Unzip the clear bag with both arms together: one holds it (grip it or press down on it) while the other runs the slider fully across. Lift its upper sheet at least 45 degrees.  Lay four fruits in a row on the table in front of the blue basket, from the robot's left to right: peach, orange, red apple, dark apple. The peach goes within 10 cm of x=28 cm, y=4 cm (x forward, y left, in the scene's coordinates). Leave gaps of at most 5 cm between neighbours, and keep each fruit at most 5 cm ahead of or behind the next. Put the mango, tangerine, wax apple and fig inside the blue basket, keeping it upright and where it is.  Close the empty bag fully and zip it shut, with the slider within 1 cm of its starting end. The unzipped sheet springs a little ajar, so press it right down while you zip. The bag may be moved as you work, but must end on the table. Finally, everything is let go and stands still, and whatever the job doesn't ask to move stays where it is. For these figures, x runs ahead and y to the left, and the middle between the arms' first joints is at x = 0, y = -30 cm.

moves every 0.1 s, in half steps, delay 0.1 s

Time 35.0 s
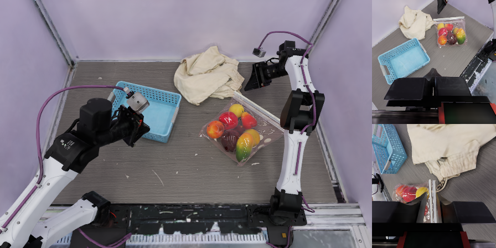C559 R568711423426563523562551560029 L473667350566546559567499426000

L523498524507504496500
L522496526507504496500
L520496528507502496500
L520496526507502496500
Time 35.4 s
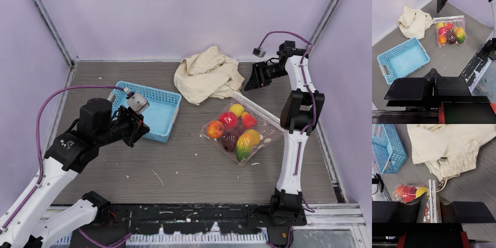C559 R568711423426563523562551560029 L473668350566547558566499425000

L519490523510502494500
L514484520510502494500
L511478515510502492500
L508478510510502494500
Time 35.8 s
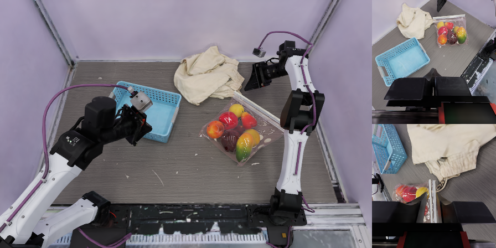C559 R568711423426563523562551560029 L475669353567546558566499425000

L505486505505500497500
L501494502
hold
hold
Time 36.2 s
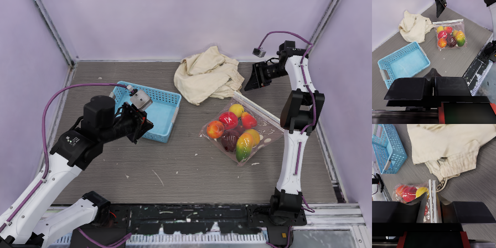C559 R568711423426563523562551560029 L476667354568543559565500424000

hold
R488512491500496498500
R475524484500490498500
R468532480502488499500
R464522489511488499500
R468512496515490498500
